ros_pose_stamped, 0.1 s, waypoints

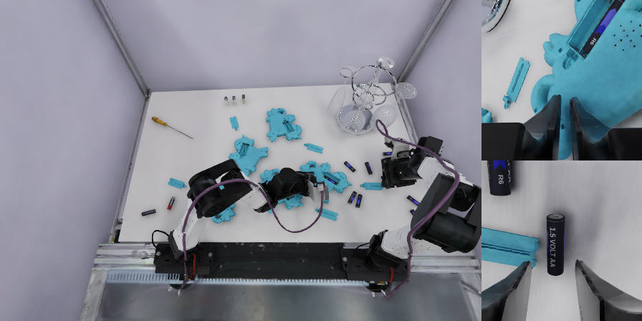R 264 -403 32, 40 9 -91, 19 -98 -1, 36. L 283 -134 46, 45 -84 -30, -72 -14 -69, 8. Camera -152 50 934, 48 8 -87, 4 -100 -6
right_pose: {position: {x: 0.2644, y: -0.4034, z: 0.0316}, orientation: {x: -0.973, y: -0.093, z: -0.209, w: 0.025}}
right_gripper: {position: 0.0358}
left_pose: {position: {x: 0.2828, y: -0.1344, z: 0.0458}, orientation: {x: 0.473, y: -0.651, z: 0.587, w: 0.084}}
left_gripper: {position: 0.0081}

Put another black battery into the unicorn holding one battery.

right_pose: {position: {x: 0.2645, y: -0.4054, z: 0.0213}, orientation: {x: -0.973, y: -0.089, z: -0.210, w: 0.022}}
right_gripper: {position: 0.0361}
left_pose: {position: {x: 0.2764, y: -0.1225, z: 0.0199}, orientation: {x: 0.498, y: -0.672, z: 0.542, w: 0.081}}
left_gripper: {position: 0.0084}
